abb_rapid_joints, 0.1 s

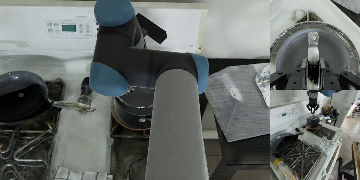R joints -187 -63 81 -124 -103 38, 732 -11 216, 23 -25 -94, -72 -69 0, 15. Camera 170 24 875, 61 -2 -79, 0 -100 2
MoveAbsJ [-187.2,-62.8,80.9,-123.6,-102.5,37.5], vmax, fine, tool0;
g_MoveTo 14.6;

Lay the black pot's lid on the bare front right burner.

MoveAbsJ [-187.2,-63.0,81.0,-123.6,-102.5,37.5], vmax, fine, tool0;
g_MoveTo 0.0;
